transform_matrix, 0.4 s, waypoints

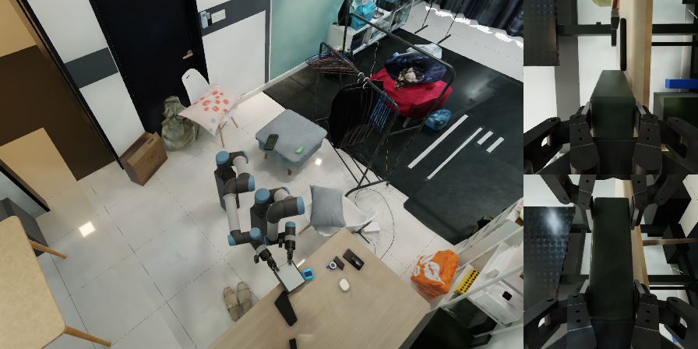R -206 -762 776, -71 -70 -1, 0 1 -100, 42. L -300 -739 776, -11 -99 0, 0 0 -100, 42. Camera -817 -1176 2728, 39 45 -80, 75 -66 0
right matrix: -0.702 0.003 -0.713 -0.206 0.713 0.008 -0.701 -0.762 0.003 -1.000 -0.008 0.776; gripper: 0.042
left matrix: -0.994 0.003 -0.111 -0.300 0.111 -0.001 -0.994 -0.739 -0.003 -1.000 0.001 0.776; gripper: 0.042

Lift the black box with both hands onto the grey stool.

right matrix: -0.701 0.000 -0.713 -0.205 0.713 0.003 -0.701 -0.755 0.002 -1.000 -0.002 0.831; gripper: 0.002
left matrix: -0.994 0.001 -0.110 -0.299 0.110 -0.004 -0.994 -0.731 -0.001 -1.000 0.004 0.832; gripper: 0.002
